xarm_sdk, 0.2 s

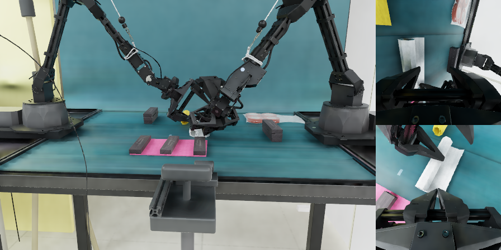R 4 -50 15, 65 32 -69, 45 -89 0, 0. L 85 -39 61, 13 -82 -56, 10 -55 83, 66. Camera -936 -62 265, 97 7 -23, 7 -100 0
right.set_servo_cartesian([4.4, -49.9, 14.7, 179.7, -46.4, 27.0])
right.set_gripper_position(0)
left.set_servo_cartesian([84.6, -38.7, 61.0, 124.0, 0.3, 9.4])
left.set_gripper_position(824)

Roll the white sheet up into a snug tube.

right.set_servo_cartesian([5.7, -52.6, 7.7, 179.0, -45.4, 26.7])
left.set_servo_cartesian([85.9, -46.8, 54.9, 125.3, -0.3, 9.0])
left.set_gripper_position(843)
